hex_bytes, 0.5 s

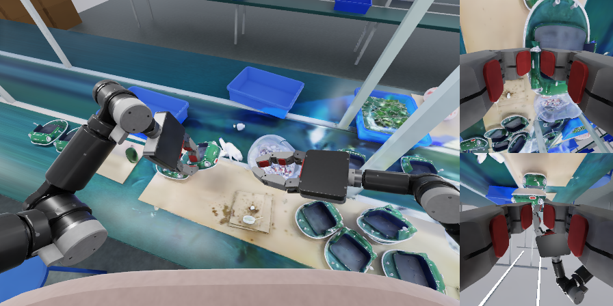R 93 545 366, -85 37 37, -39 4 -92, 21. L -127 638 436, 28 93 22, 16 -27 95, 14. Base. Camera 808, 1 79 61, 100 -1 0

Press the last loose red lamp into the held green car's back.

800800800800800800CEB800800800800800800DEC7CA76A765
